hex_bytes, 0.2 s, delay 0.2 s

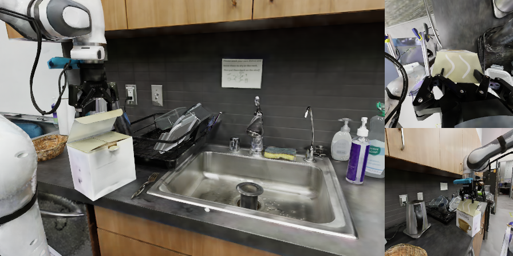R -295 163 703, -4 100 0, 58 2 81, 88. Camera 386, 0 27 96, 100 2 0

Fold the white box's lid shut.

78F8058E0802842800000
